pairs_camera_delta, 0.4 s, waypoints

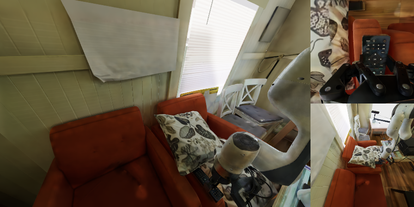R 286 422 498, -4 86 50, -90 19 -40, 54. Camera 548, 3 -86 -52

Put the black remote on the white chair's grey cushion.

position x=+60 y=-125 z=-36 rotation rx=+0.6 ry=+0.2 rz=-0.9 grip=-40
